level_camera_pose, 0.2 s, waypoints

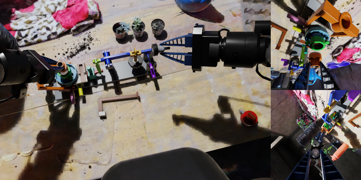R 80 558 301, -93 31 20, 9 71 -70, 22. L -250 669 301, 34 87 37, -74 0 68, 22. Camera 841, 0 95 31, 100 0 0
R520639325407531520509571430022 L437667325534587537426500568022

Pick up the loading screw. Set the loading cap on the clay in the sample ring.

R508643319402513517497571430000 L436671326534586537426501567000
